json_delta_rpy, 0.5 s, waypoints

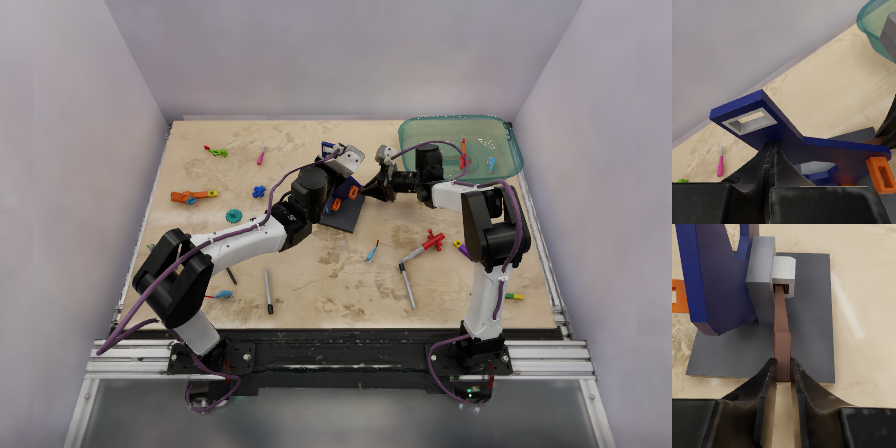R 441 -73 78, 24 92 -30, 97 -25 -2, 13. L 420 29 227, 95 -29 -13, -32 -83 -45, 0. Camera -155 12 954, 48 0 -87, 0 -100 0

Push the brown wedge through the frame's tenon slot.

{"right": {"position": {"x": 1.9, "y": 4.7, "z": -1.0}, "rotation": {"roll": 0.8, "pitch": -0.7, "yaw": 0.4}, "grip": 0.00}, "left": {"position": {"x": -0.1, "y": 0.0, "z": -0.1}, "rotation": {"roll": -0.1, "pitch": 0.1, "yaw": 0.0}}}
